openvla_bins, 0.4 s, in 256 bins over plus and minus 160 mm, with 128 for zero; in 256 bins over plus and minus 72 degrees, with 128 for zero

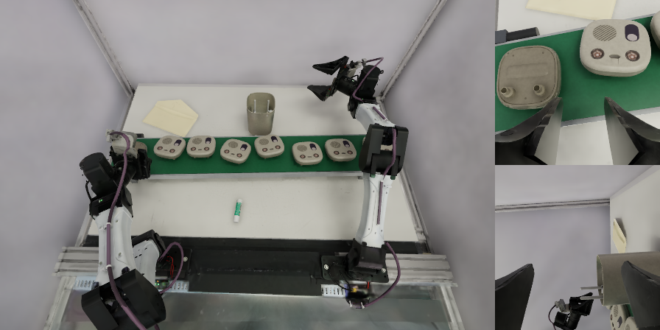R 249 -328 934, -76 -55 35, 1 53 85, 88. L -341 -21 810, 9 -61 78, 99 14 -1, 45. Camera 844, -1 -50 -87

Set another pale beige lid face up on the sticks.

128 128 128 128 128 128 255 149 132 129 148 102 195 128
